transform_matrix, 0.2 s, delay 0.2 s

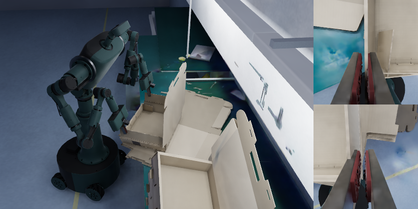R 268 -248 143, 30 7 -95, 2 -100 -7, 4. L 258 185 144, 24 -7 -97, 1 -100 7, 4. Camera 910 -1477 1277, -28 78 -56, 94 34 0
right matrix: 0.955 0.020 0.297 0.268 -0.002 -0.997 0.074 -0.248 0.297 -0.071 -0.952 0.143; gripper: 0.004
left matrix: 0.971 0.011 0.239 0.258 0.028 -0.997 -0.066 0.185 0.237 0.071 -0.969 0.144; gripper: 0.004

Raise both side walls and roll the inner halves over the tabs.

right matrix: 0.956 0.015 0.295 0.265 0.035 -0.997 -0.062 -0.222 0.293 0.069 -0.954 0.147; gripper: 0.000
left matrix: 0.973 0.016 0.230 0.257 -0.004 -0.997 0.083 0.162 0.231 -0.082 -0.970 0.147; gripper: 0.000
